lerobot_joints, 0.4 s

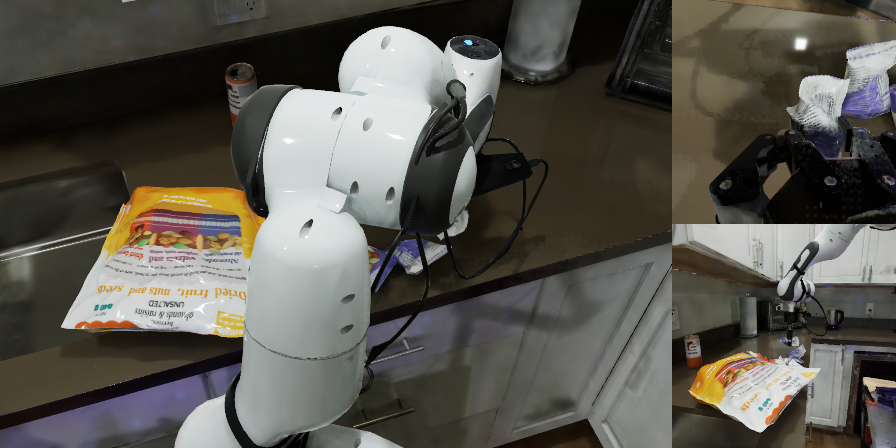R joints -23 20 -6 -119 7 137 -51, 515 -281 66, 0 3 -100, -31 95 3, 41. Camera -316 -5 1047, 64 -7 -76, -12 -99 0
{"j1.pos": -22.9, "j2.pos": 19.6, "j3.pos": -6.2, "j4.pos": -118.7, "j5.pos": 6.7, "j6.pos": 137.3, "j7.pos": -51.3, "grip.pos": 47}

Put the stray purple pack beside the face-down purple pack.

{"j1.pos": -23.4, "j2.pos": 22.9, "j3.pos": -5.6, "j4.pos": -118.8, "j5.pos": 4.9, "j6.pos": 141.3, "j7.pos": -58.2, "grip.pos": 1}
